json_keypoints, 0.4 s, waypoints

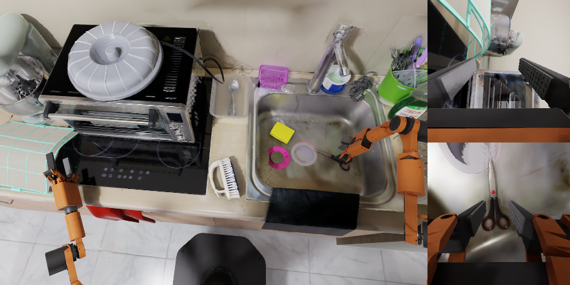R 601 -476 52, 10 9 -99, 90 -44 5, 41. L 425 581 264, 87 48 10, -15 6 99, 71. Camera 176 -14 1037, 40 7 -91, 9 -100 -4
{"right": {"points": [588.9, -486.8, 170.6, 573.8, -463.0, 50.1, 628.0, -489.8, 53.2]}, "left": {"points": [320.8, 524.2, 251.2, 418.8, 584.0, 308.4, 432.2, 578.8, 218.8]}}

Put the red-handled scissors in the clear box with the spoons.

{"right": {"points": [585.0, -488.3, 133.3, 568.2, -464.5, 12.9, 623.2, -492.6, 15.5]}, "left": {"points": [320.8, 524.1, 251.3, 418.7, 584.0, 309.3, 432.3, 578.7, 217.9]}}
